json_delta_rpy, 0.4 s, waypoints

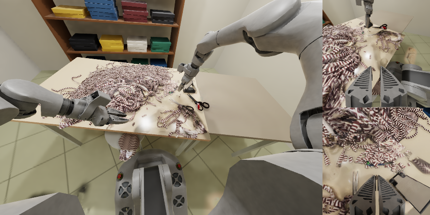R 645 -285 55, 16 13 -98, 66 -75 1, 7. L 359 123 125, 26 -59 -77, -91 -40 0, 30. Base. Head -10 51. Camera 47 13 592, 61 -16 -77, -15 -98 9

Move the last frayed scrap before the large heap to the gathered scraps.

{"right": {"position": {"x": -1.0, "y": -4.4, "z": -19.0}, "rotation": {"roll": -0.3, "pitch": 0.0, "yaw": -0.1}, "grip": 0.03}, "left": {"rotation": {"roll": 0.0, "pitch": 0.0, "yaw": 0.1}}}
